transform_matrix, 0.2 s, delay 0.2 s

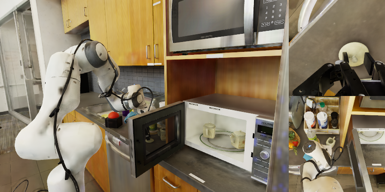R 595 142 29, 13 -20 -97, 83 56 0, 32. Camera -231 -559 504, 74 65 -19, 65 -76 -4
matrix: -0.548 0.826 0.134 0.595 0.802 0.564 -0.195 0.142 -0.237 0.000 -0.972 0.029; gripper: 0.032

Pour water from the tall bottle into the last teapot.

matrix: -0.584 0.786 0.202 0.576 0.742 0.618 -0.259 0.184 -0.328 -0.002 -0.945 0.097; gripper: 0.077
